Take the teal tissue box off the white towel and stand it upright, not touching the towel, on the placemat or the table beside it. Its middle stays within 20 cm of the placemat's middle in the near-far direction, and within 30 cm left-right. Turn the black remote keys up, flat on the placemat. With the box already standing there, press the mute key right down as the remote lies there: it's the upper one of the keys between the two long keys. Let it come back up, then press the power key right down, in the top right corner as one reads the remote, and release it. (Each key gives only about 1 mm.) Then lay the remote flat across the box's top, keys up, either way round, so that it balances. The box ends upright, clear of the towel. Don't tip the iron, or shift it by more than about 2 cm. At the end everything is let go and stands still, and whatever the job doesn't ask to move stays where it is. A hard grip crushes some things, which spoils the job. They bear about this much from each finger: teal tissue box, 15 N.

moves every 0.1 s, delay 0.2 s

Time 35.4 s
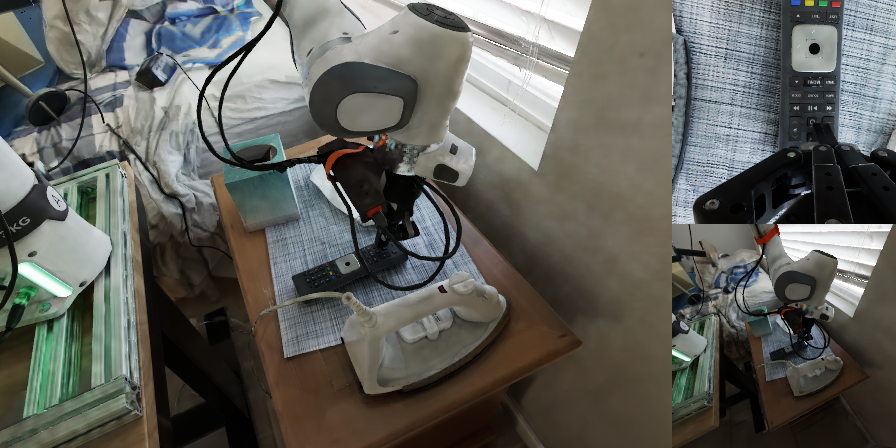C548 R505626348478597498460493591000e452467337

hold
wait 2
R500500501
R500501501
R500503501
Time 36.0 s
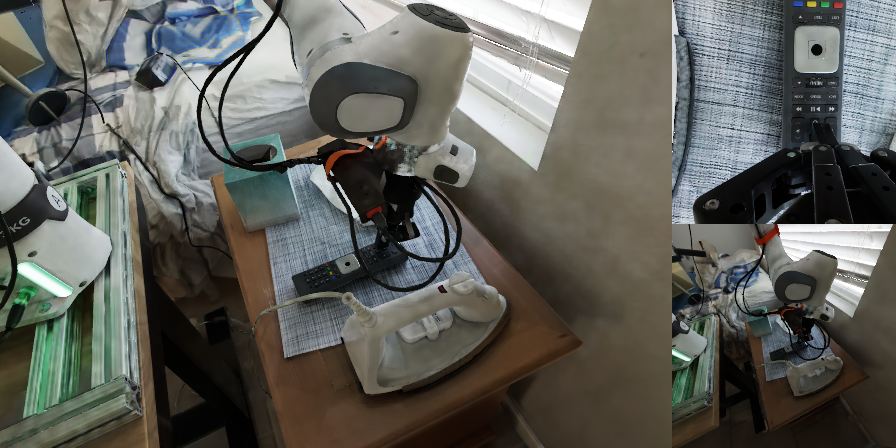C548 R505626348478597497461494592000e452467337

R500505500
R500507500
R500509500
R500512500
R501515500
R500516500
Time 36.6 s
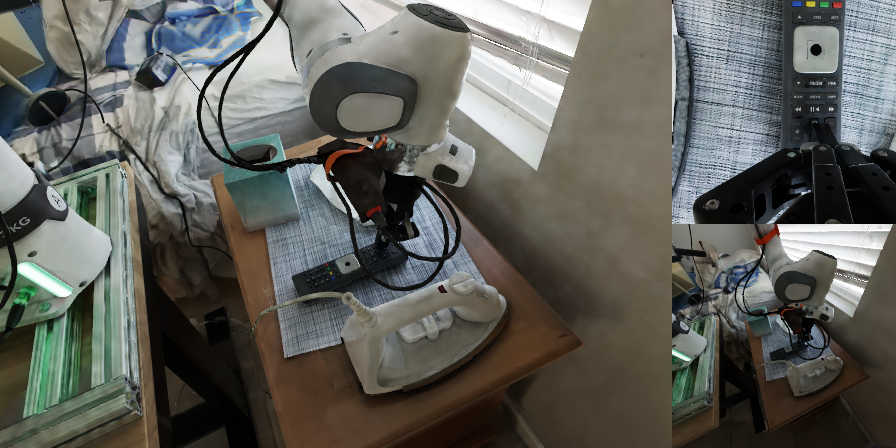C548 R504627348478597497461494592000e452467338

R500516500
R498515499
R497515498
R497515498
R497515498
R497515499
R497515499
R497515499
R497515499
R497515499
R497515499
R497515499
R497515499
R497515499
R497515499
R497515499
R499502500
R502489501
R502487501
R501486501
R506487499499500499500
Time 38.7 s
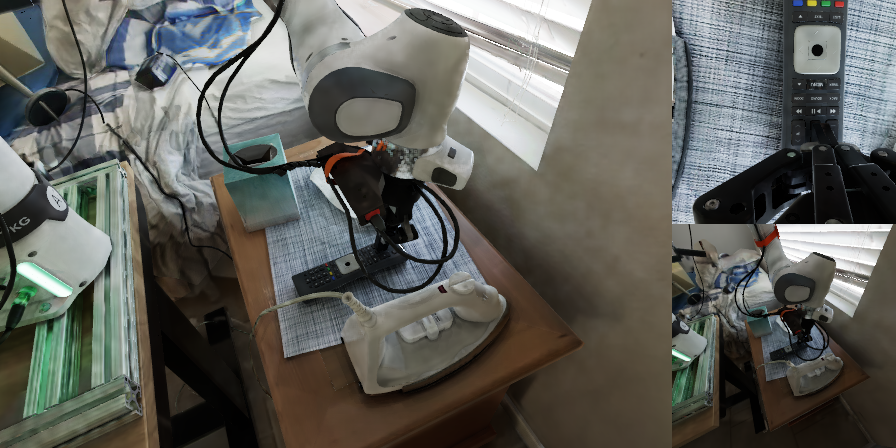C548 R505627348479598497461494592000e453467338

R510489498497500499500
R512490497496500499500
R513492498496500499500
R512493499496500499500
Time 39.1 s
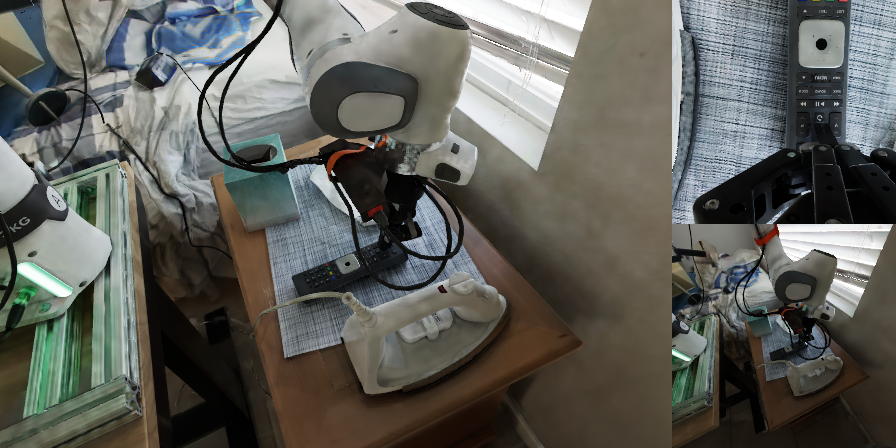C548 R507626347480598495460496592000e452467338

R510494499497501500500
R506497499
R504500499
R502503499
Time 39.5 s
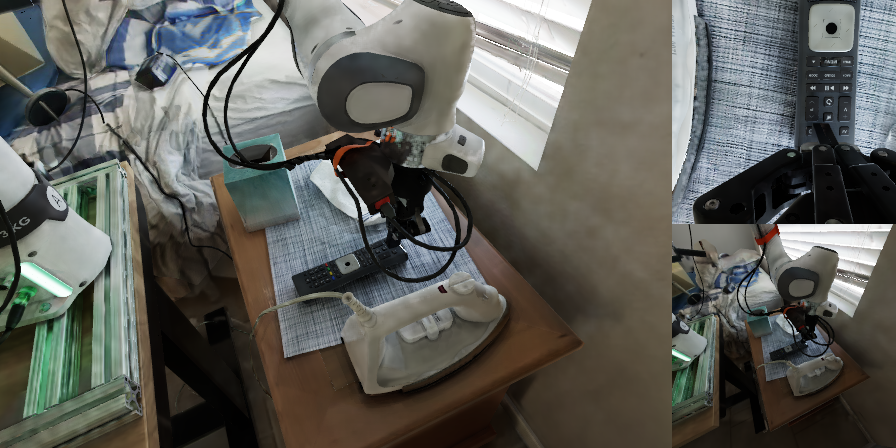C548 R510625347483598493461500592000e452467340

R502505499
R502504500
R503503501
R503501501
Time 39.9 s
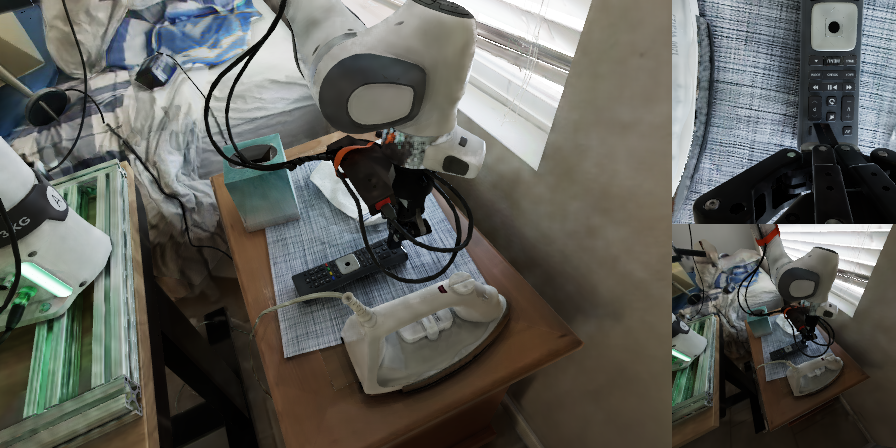C548 R510626347482598492461500592000e452468340

R503500501
R503500501
R503499501
R502500501
hold
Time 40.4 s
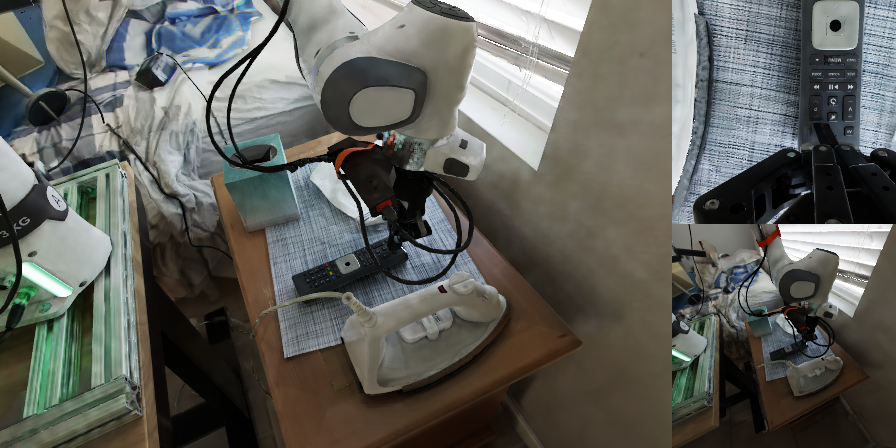C548 R510626347482598492461500592000e453468340

hold
hold
hold
hold
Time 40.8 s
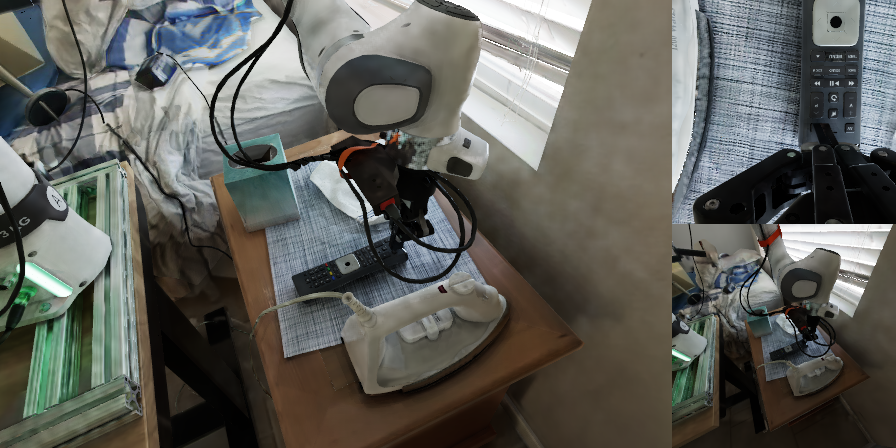C548 R511626347481598492461500592000e453469340

hold
R500501500
R500503500
R500505500
R500506500
R501507500
R501507501
R502507501
